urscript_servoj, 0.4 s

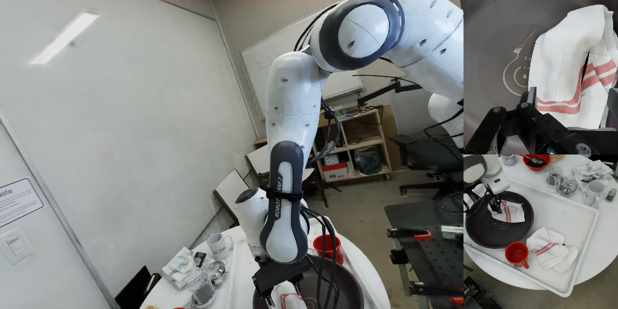R joints 18 35 -8 -128 14 162 60, 523 76 78, -1 0 -100, 87 49 -1, 76. Camera 301 570 649, 40 -89 -21, -88 -32 -34
servoj([0.3191, 0.6037, -0.1467, -2.2255, 0.2363, 2.8198, 1.0490])
rq_move(38)

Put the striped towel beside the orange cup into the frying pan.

servoj([0.3222, 0.5898, -0.1507, -2.2313, 0.2333, 2.8112, 1.0509])
rq_move(37)
